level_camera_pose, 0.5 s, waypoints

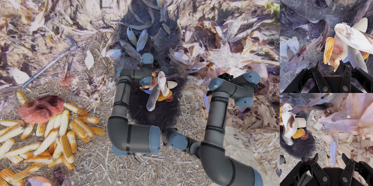R 587 919 152, -12 98 -15, 99 14 8, 87. L 103 1037 328, 8 100 -6, 62 -9 -78, 75. Camera 1144, 4 98 17, 100 -4 0
R647730288488598485599514508087 L526759332508600494562491422075

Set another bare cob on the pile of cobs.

R647730288488598485599514508088 L523761333509599493544489411076
